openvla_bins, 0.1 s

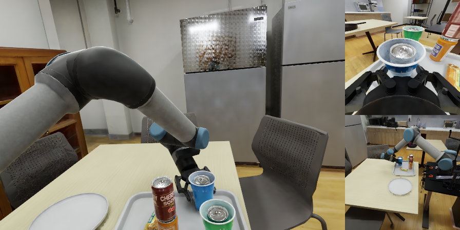R 106 282 702, 38 64 -67, -92 18 -35, 85. Camera 503, -10 -97 -24

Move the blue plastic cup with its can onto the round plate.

128 128 128 128 128 128 255
